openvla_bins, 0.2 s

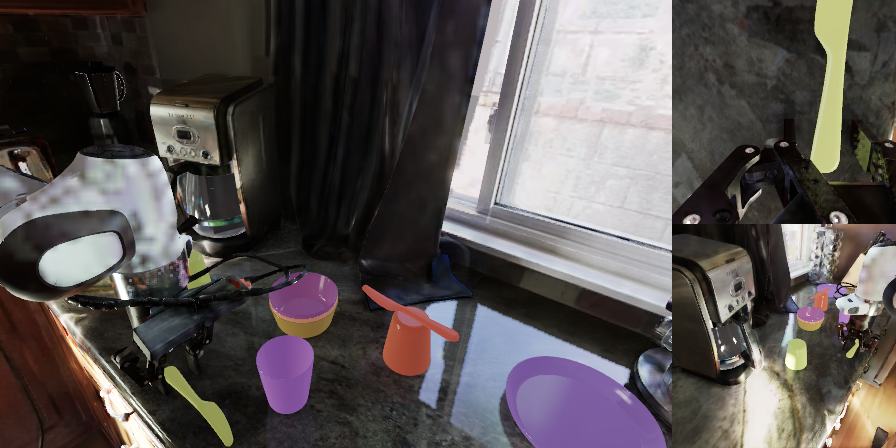R -234 226 561, -1 88 47, -64 36 -68, 46. Camera 479, 1 -88 -47

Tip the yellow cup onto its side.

128 126 128 129 128 129 133
